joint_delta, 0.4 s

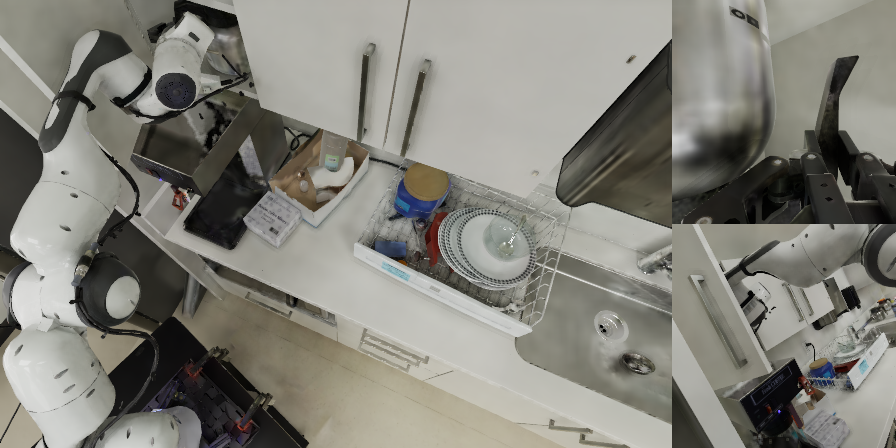R joints 48 35 -21 -61 76 154 -63, 738 537 611, 56 79 -25, -78 60 14, 18. Camera 338 -293 1185, 34 29 -89, 64 -77 -1

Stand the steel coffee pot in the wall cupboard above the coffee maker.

R499502501499498500507519
